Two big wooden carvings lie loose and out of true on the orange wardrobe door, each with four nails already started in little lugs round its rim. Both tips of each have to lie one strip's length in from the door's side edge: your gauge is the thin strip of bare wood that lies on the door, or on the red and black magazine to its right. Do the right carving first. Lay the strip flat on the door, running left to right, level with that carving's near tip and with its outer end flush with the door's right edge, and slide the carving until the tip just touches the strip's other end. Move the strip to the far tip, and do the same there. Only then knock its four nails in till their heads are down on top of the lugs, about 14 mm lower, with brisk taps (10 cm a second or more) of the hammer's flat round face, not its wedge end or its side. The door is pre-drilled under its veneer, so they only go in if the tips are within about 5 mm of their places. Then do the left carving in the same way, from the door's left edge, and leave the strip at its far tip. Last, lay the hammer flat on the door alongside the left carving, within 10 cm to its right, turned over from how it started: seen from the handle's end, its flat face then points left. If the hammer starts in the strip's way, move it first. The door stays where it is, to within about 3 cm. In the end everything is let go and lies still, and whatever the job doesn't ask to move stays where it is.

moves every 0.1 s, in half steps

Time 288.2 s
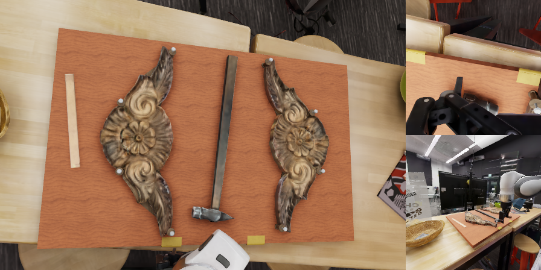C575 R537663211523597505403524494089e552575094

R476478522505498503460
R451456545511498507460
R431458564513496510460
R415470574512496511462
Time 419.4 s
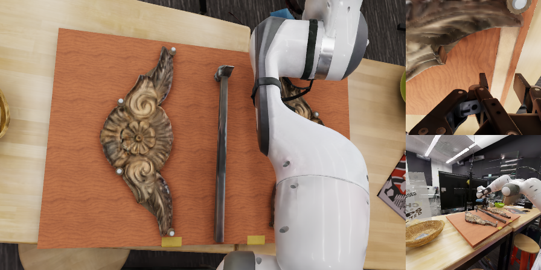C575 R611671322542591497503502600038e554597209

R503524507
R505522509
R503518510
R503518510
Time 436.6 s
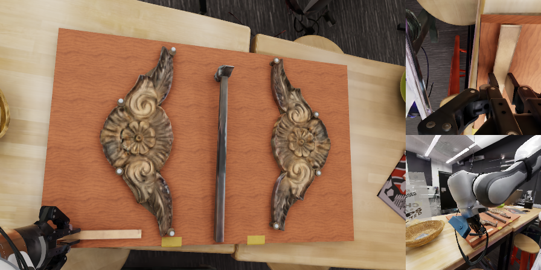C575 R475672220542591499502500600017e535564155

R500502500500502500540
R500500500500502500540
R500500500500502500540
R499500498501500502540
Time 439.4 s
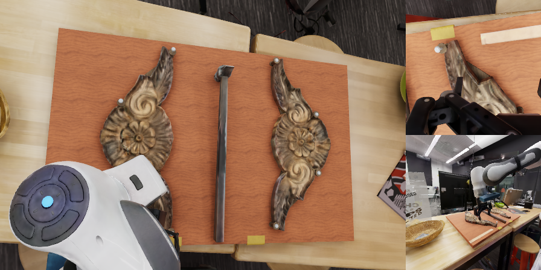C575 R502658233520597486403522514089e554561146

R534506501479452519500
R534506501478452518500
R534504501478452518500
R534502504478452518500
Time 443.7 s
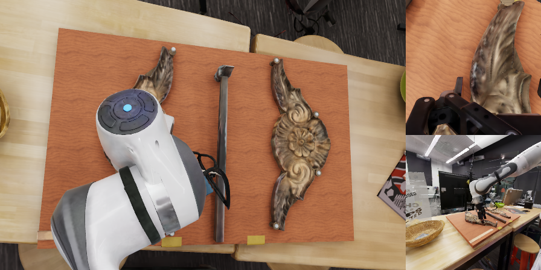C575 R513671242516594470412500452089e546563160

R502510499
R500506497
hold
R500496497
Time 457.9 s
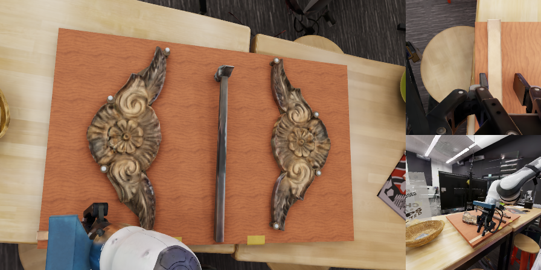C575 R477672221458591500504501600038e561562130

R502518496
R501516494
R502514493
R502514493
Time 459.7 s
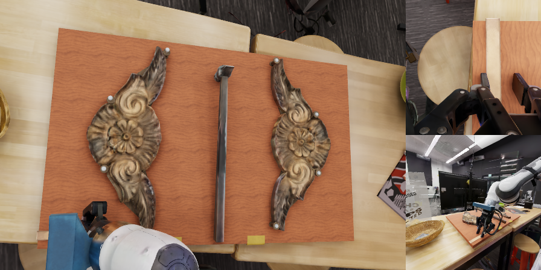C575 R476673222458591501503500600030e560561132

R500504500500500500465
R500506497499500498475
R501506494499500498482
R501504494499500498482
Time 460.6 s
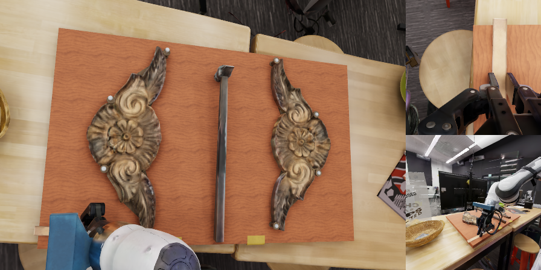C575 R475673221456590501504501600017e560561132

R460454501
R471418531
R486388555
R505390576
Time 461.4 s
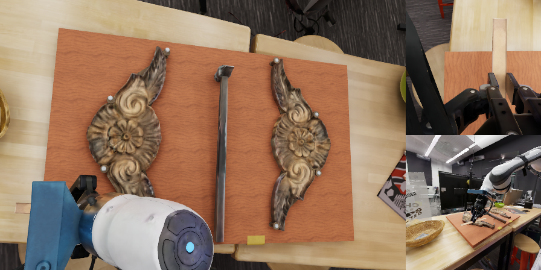C575 R472654236452588502505500600017e558561135

R526484605498496491490
R521490583499496493490
R522492585499496493490
R523490589499494493490
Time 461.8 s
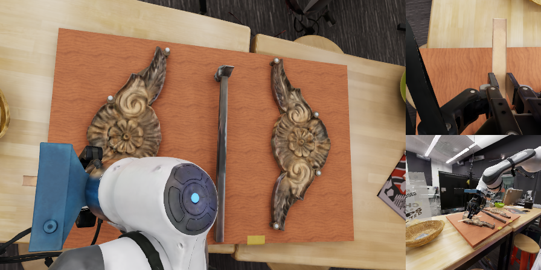C575 R474654248453588502505500600017e553561143

R526488599499494493490
R525488582499494493490
R526490587499496493490
R525490591499496493490
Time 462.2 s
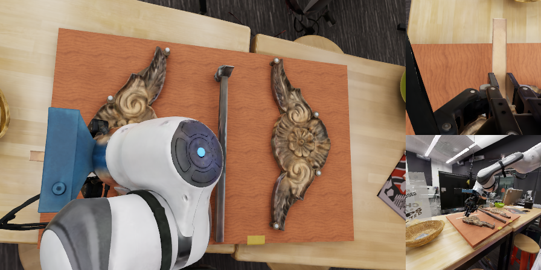C575 R476654259454589502505500600017e549561152

R528488601499496496490
R525488582499494496490
R525488585499494496490
R523488589499494496490
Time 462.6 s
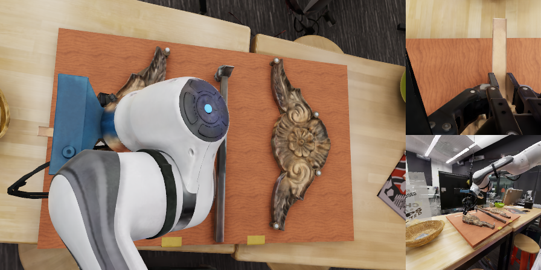C575 R478655269455589502505500600017e546563159

R525484601499496496490
R523486582499496496490
R522488585497496497490
R523488589497496497490
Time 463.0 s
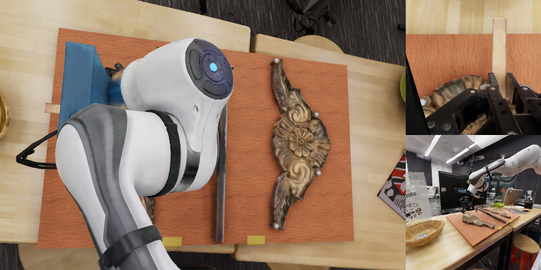C575 R481655282456590502505500600017e542566169

R525484601497496497490
R523484582
R522486588
R522486590
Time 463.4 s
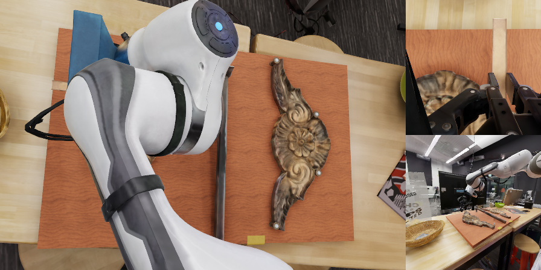C575 R483655293456590502505500600017e539571178

R525484601
R521484583
R522484588
R521484586499496498490
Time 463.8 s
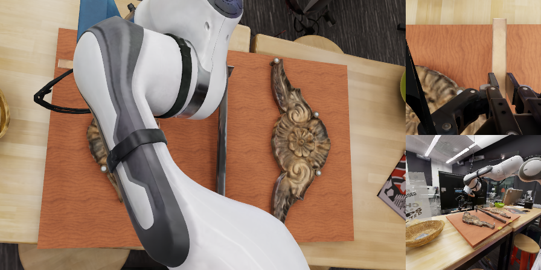C575 R485655305457590502504500600017e537577187

R520482589
R521482583
R519484562
R517490550
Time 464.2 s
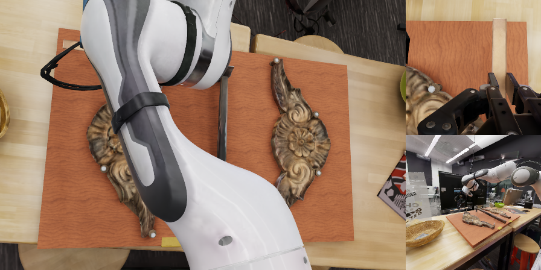C575 R486656314458591502503500600017e536584195

R516494541
R515496537
R516496533
R517494530
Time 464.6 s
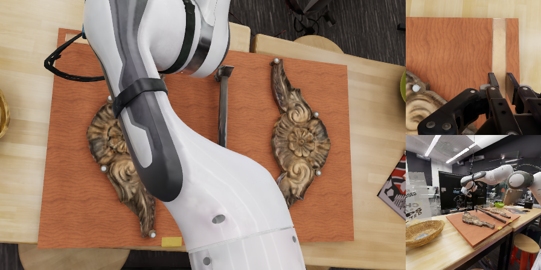C575 R487658318458591502503499600017e536588199

R517492527
R516490526
R514488524
R514488520
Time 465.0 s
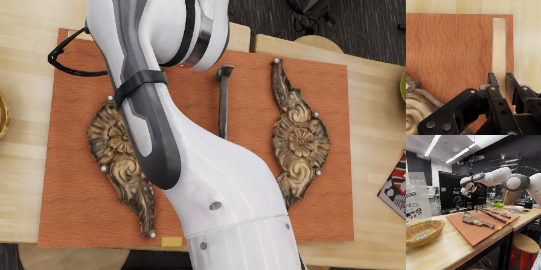C575 R487660322459591502503499600017e536591202

R513484516
R513482510
R512478506
R511478504
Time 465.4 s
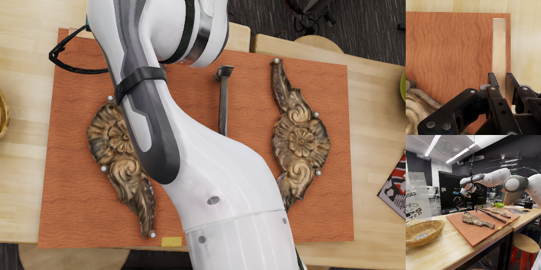C575 R487660323459591502503499600017e536593203

R513478503
R513478503
R511482504
R505488503
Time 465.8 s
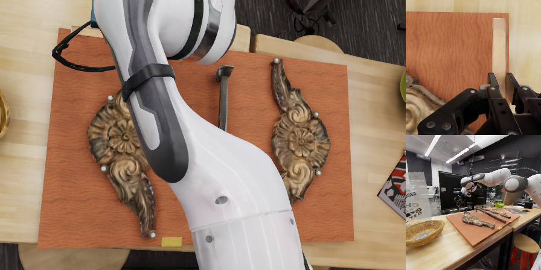C575 R489658323458591501502500600017e537593204

R501496502
hold
R496502498
hold
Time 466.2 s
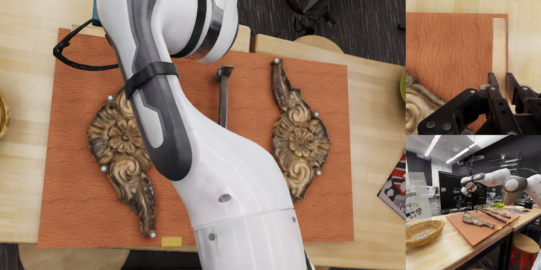C575 R489658323457590501502500600017e537593204

hold
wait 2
R480512501
R459526500
R440538502
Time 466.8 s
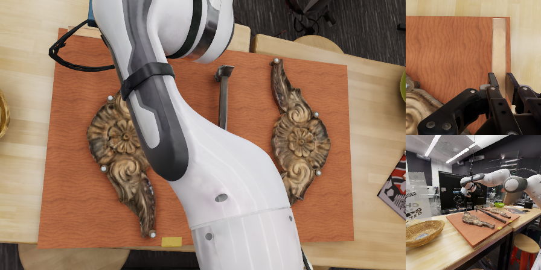C575 R486659322457590499502502600017e536594204

R433544506503500497490
R448536512
R470538514506500498490
R490538516506500498490
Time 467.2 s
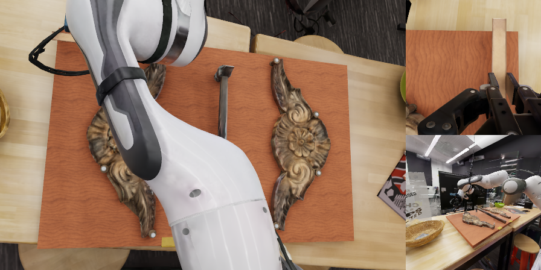C575 R478665322457590498502502600017e533597205

R501530514
R503530513
R503530510
R503524507
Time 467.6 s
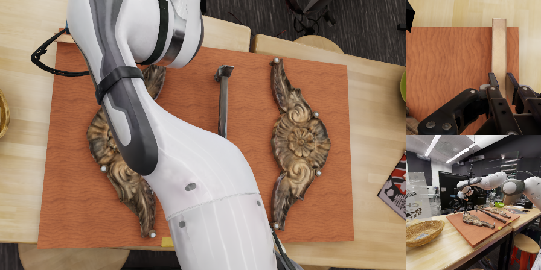C575 R479669323458591499502502600017e533598206

R505524506
R508522504
R508518504
R507520502
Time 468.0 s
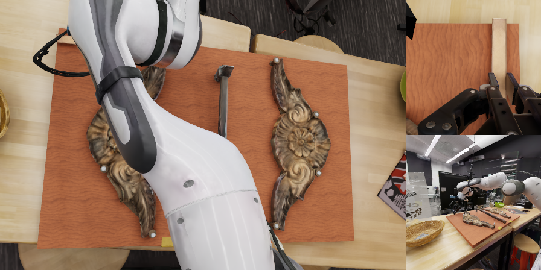C575 R479671323458591499503502600017e533599207

R507520502
R507522502
R506522501
R504518502
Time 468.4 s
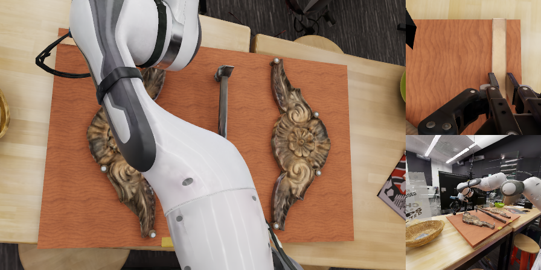C575 R479673323458591499503502600017e533599207

R504512502
R504512502
R504512502
R504512502
R504512499
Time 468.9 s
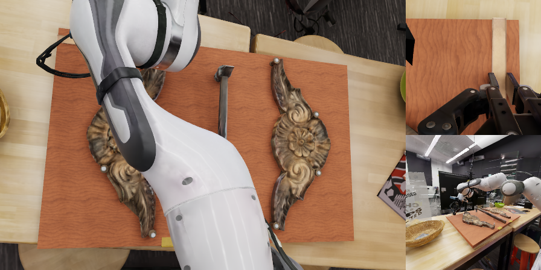C575 R479673324458591500502500600017e533599207

R505508496
R505508493
R507508492
R507508492
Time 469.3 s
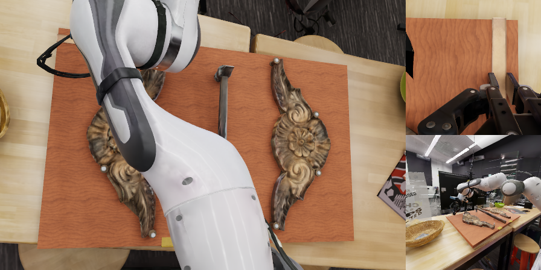C575 R479673324457590501502500600017e533599207

R507508492499500498516
R507508492499500498516
R507508492499500498516
R505506491499500498509
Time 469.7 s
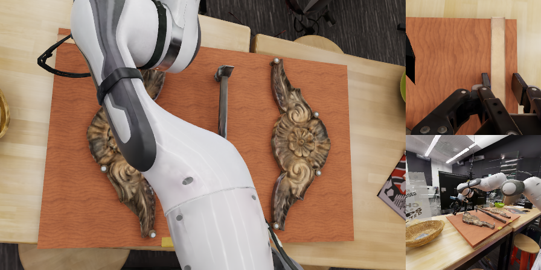C575 R479673325457590502502499600033e533598207

R511464486
R519424482
R546400471498500494500
R570386456497500490500
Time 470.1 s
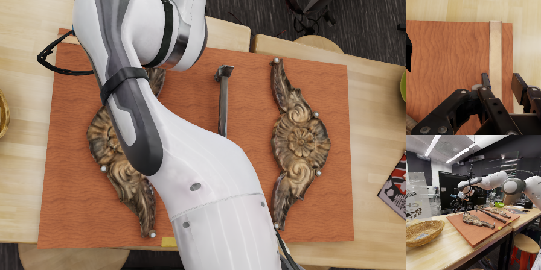C575 R481666324457590502502498600033e534596205

R591412447497500487500
R600446439496500485500
R599474435494500487500
R600490432494498487500
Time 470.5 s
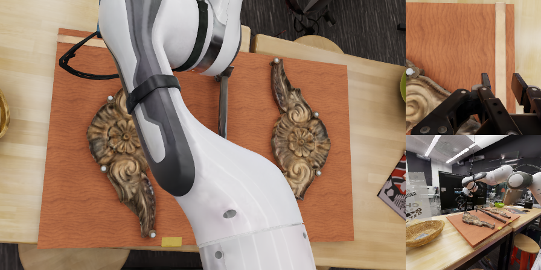C575 R494658319460592502503499600033e538587199

R601492431496498488500
R599490435498498488500
R599486438498498488500
R593486443501498489500
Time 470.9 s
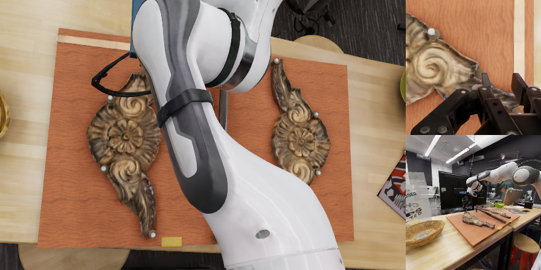C575 R507659312463593500502501600033e542581193

R583488451501498489500
R571488458502500490500
R549488468502500490500
R540494476504500492500
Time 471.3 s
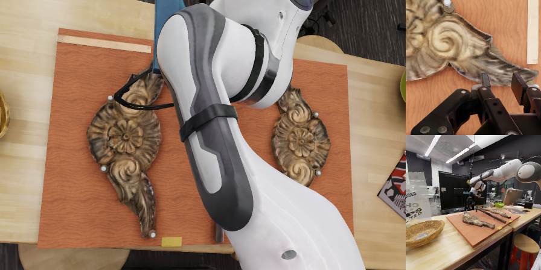C575 R516659307465594500502501600033e544577189

R533500481504500492500
R533504484502500493500
R533504486501498492500
R531502490501498492500
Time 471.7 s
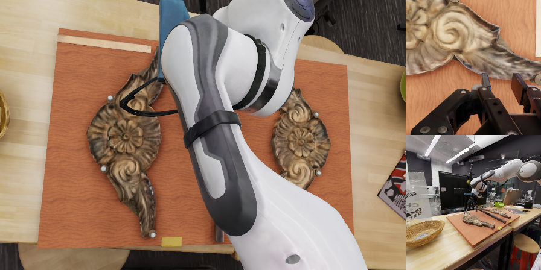C575 R518662305466594499502502600033e545576187

R529498492504500492500
R531498493504500492500
R529496492504500492500
R525492493502500493500
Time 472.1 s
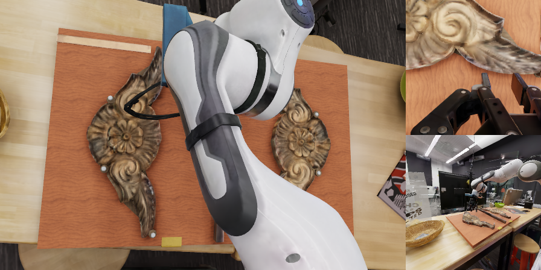C575 R520664304467594500502501600033e545575187

R522488495502498493500
R519484498502498493500
R517484499503498495500
R517484499503500495500
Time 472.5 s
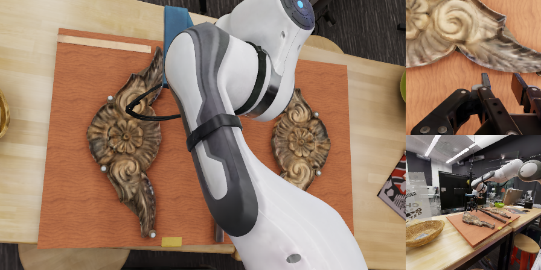C575 R521664304467595500502501600033e545575186

R517484499503500495500
R514484499
R509488498
R504496499
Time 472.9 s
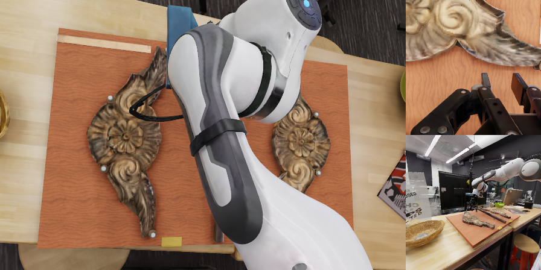C575 R523662303469595501501500600033e546574185

R500500500
hold
R498504501
hold
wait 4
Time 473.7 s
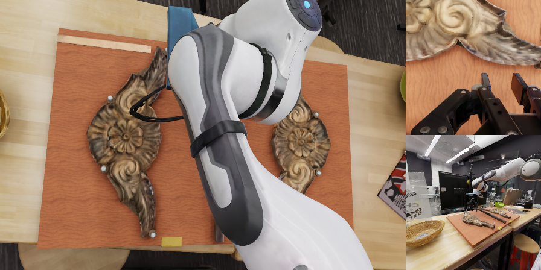C575 R523662303469595501502500600033e546574185

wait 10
R500522503
R498538504
R498546504
R497546503
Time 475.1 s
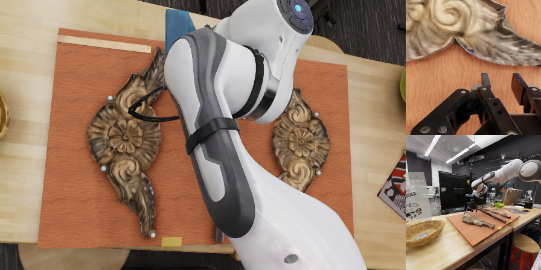C575 R523667304470595501503500600033e545575186

R497538500
R496528498
R492518496
R485510497
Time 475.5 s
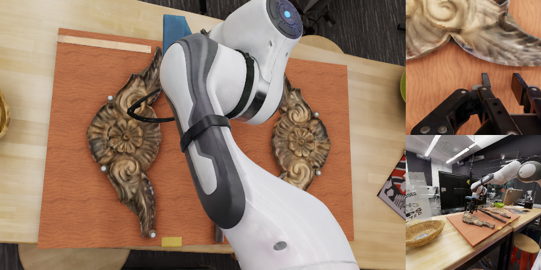C575 R523672304471596501503500600033e545576188

R485504497
R482502497
R480500498
R479500496
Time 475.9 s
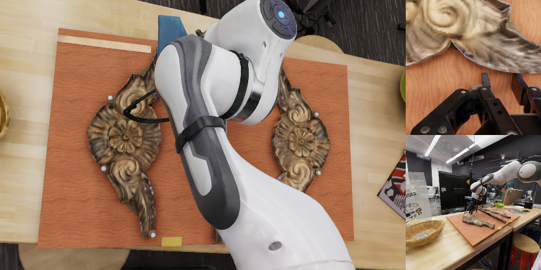C575 R521672304471596501502500600033e544576188

R483500498
R487502497
R490502498
R493502498
R493500498
R493500498
R493500498
R493500498
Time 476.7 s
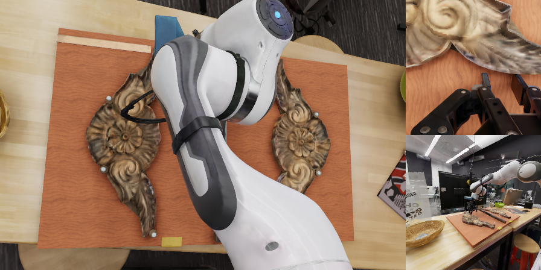C575 R519672304471596501502500600033e544576188

R493500498
R496498498
hold
hold
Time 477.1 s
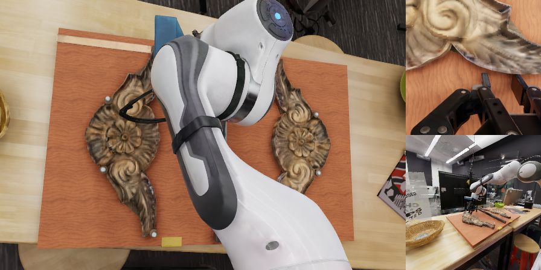C575 R519672304470595501503500600033e544576188

hold
hold
R512490498500498500511
R522484498500498500511
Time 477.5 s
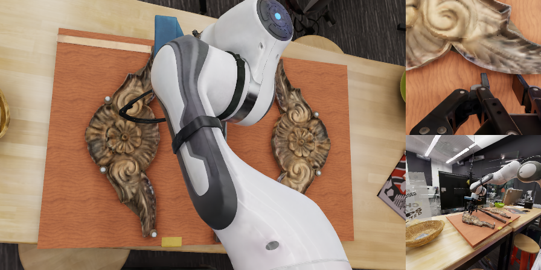C575 R519672304469595501503500600040e544576188

R529446497499496498508
R536408497497494497500
R535406495493480488500
R533420494490468478500
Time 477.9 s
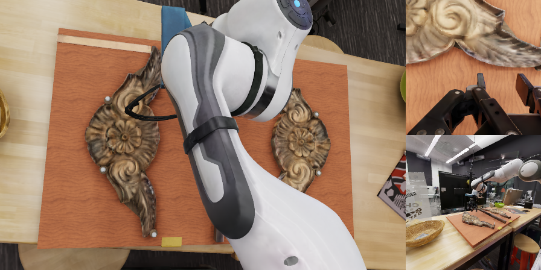C575 R520664304469595501501500600044e545575186

R532446495488458469500
R531466500488454466500
R529476507487452464500
R529480510485452463500
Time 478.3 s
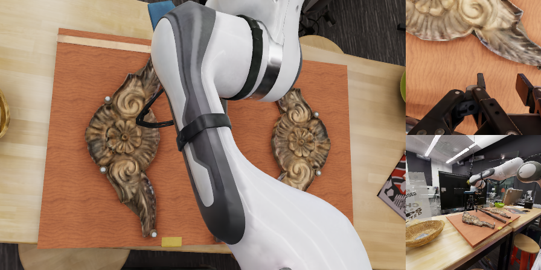C575 R523656301483598490477506597044e544577189

R528478513487454462500
R530476515487454462500
R533474515486454460500
R534474514486454460500
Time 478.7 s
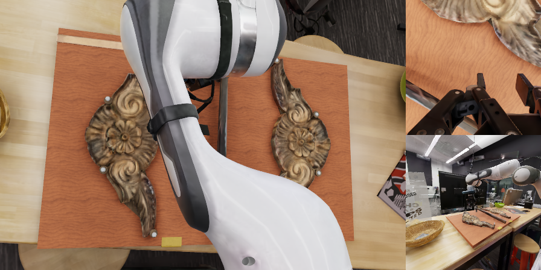C575 R524653301500599483457515589044e541582194

R535476515487454462500
R535476515489454460500
R540476514489454460500
R540476511489454460500
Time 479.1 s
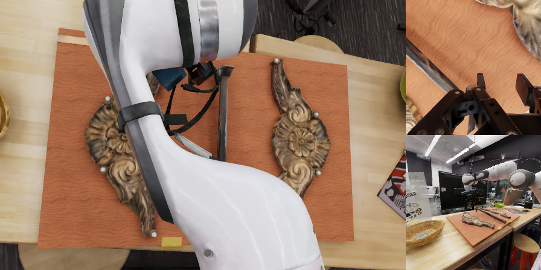C575 R527650302517597481442525577044e537586198

R542478510489456460500
R542478510489456460500
R545478508489456460500
R546478506487456462500
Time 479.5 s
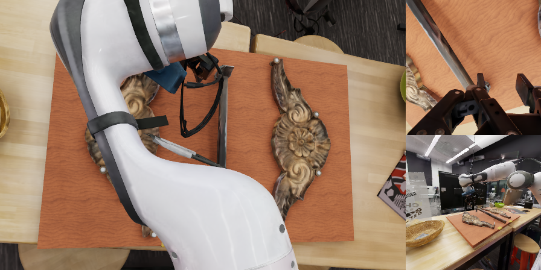C575 R530649303538591484429540559044e533588198

R548480505487456462500
R550484501486456460500
R553486498489456460500
R551488500489454460500
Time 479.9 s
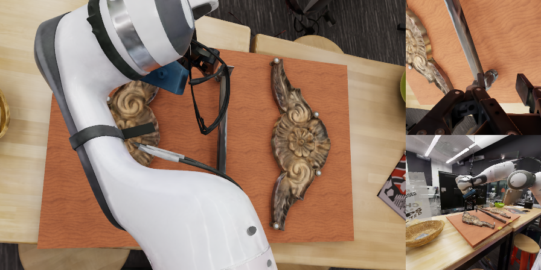C575 R534649304554583489426554539044e530588197

R552486497491456464500
R550482495492460468500
R546480494495466471500
R545478492494468474500
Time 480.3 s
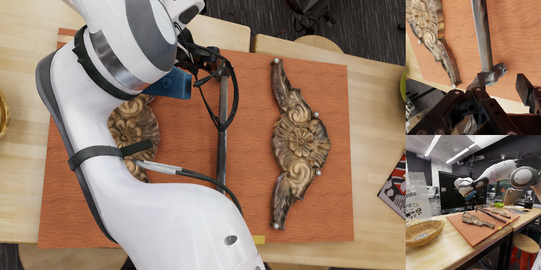C575 R538650304565576495427564524044e529585194

R543478493495468475500
R542478494495468475500
R536478494498476478500
R529478495500484484500
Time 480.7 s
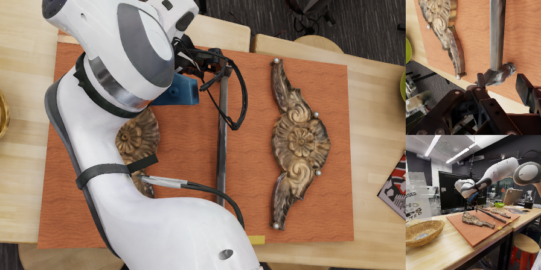C575 R541650304572570503430571511044e530581190

R523478497501490489500
R521476501502494490500
R521476504502496490500
R521476504502496490500
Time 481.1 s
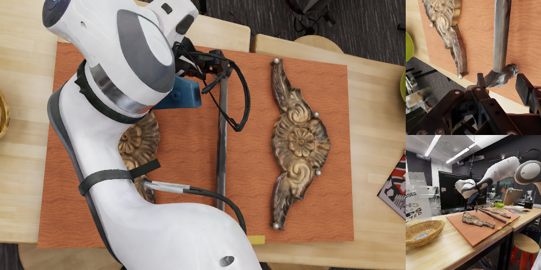C575 R542649303573568504432572510044e531580189

R515480503504496492500
R510488502
R506494501
hold
